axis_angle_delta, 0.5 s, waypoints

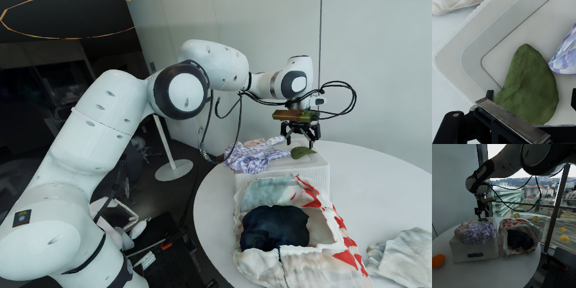R 760 61 194, -2 -1 -100, -25 97 -1, 88. Camera 190 -397 564, 37 84 -39, 86 -47 -20

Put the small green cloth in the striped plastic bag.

position: -0.1 0.0 -3.4; rotation: 0.29 -0.70 0.65 1.4; gripper: 8.8
